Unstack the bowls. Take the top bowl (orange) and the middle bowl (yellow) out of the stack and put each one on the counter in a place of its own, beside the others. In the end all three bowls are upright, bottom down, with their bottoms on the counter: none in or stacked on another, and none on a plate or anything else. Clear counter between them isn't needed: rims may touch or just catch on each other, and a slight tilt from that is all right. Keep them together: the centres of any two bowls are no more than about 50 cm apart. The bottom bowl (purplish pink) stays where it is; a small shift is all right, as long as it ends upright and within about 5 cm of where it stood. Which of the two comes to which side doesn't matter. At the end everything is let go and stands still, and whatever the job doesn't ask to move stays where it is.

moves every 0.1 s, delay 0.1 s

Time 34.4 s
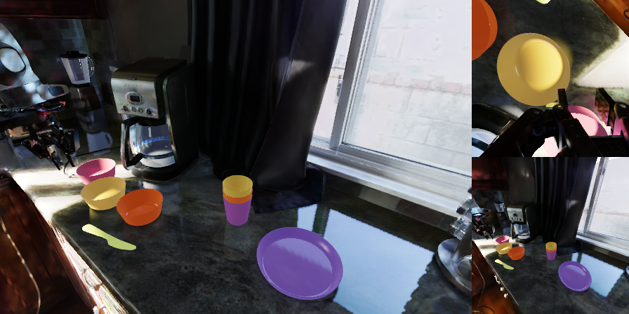C529 R384592398521598502402521493036e385477289

hold
hold
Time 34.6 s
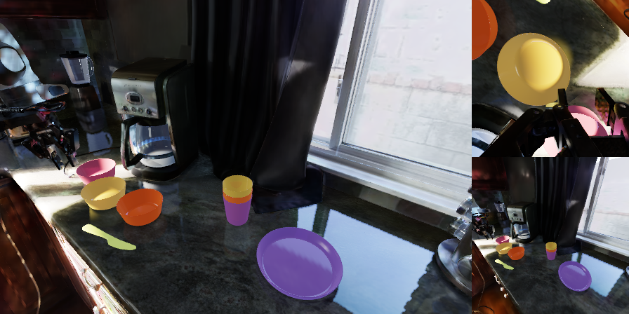C529 R384592398521598502402521493036e385477289

hold
hold
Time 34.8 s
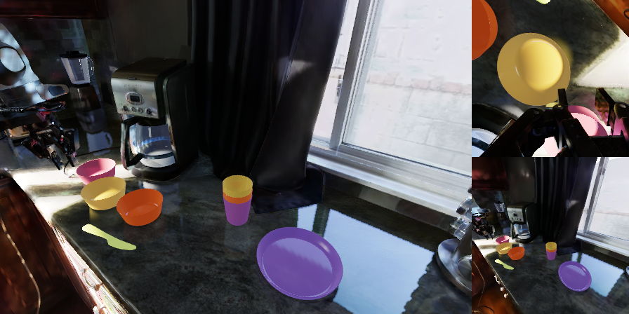C529 R384592398521598502402521493036e385477289

hold
hold
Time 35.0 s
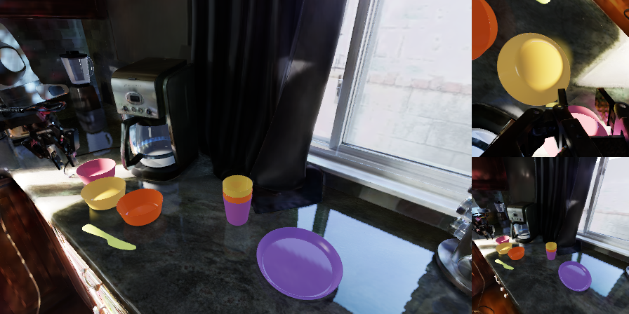C529 R384592398521598502402521493036e385477289

hold
hold
